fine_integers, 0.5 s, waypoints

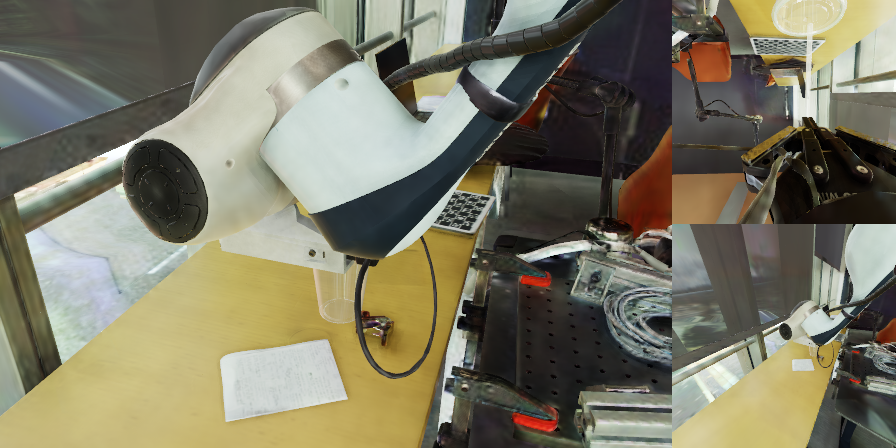R 539 -13 267, 1 -98 -21, 100 1 1, 5. Camera 315 581 473, 32 -84 -44, -94 -35 0
53920,-1292,26748,13583,13672,-10849,453

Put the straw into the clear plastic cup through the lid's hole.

54218,-4259,25725,13532,13889,-10712,24
